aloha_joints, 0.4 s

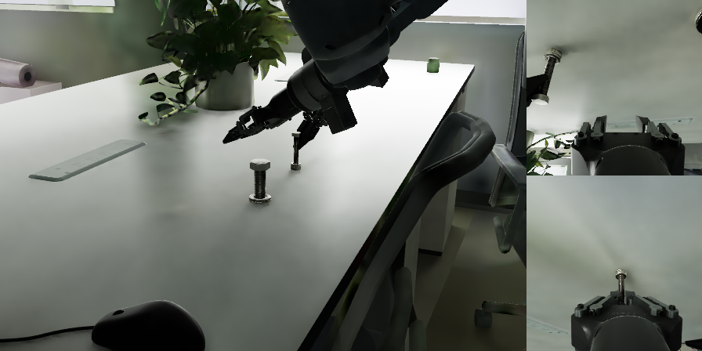R joints 21 30 -88 99 -114 10 15, 480 -136 49, 34 60 -72, -86 50 1, 9. L joints -1 -67 68 -96 90 0 60, 578 -60 70, 80 -22 -56, 27 96 0, 47. Camera 101 953 355, 36 -88 -31, -92 -38 0
[-0.021, -1.168, 1.192, -1.669, 1.578, -0.003, 1.044, 0.46, 0.368, 0.516, -1.535, 1.726, -1.993, 0.170, 0.253, 0.09]

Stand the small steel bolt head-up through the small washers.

[-0.021, -1.168, 1.192, -1.669, 1.578, -0.003, 1.044, 0.46, 0.360, 0.523, -1.537, 1.720, -1.992, 0.162, 0.250, 0.00]
